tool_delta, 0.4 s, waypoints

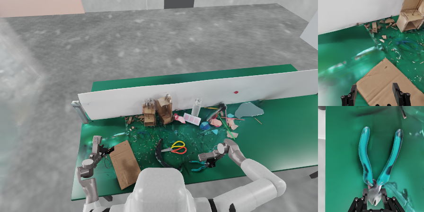R 352 1213 466, -24 97 -4, -18 0 98, 27. L -374 1060 535, 16 59 79, 98 -2 -18, 70. Camera 1236, -1 76 65, 100 1 0

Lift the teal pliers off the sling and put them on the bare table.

R500499505500500500473
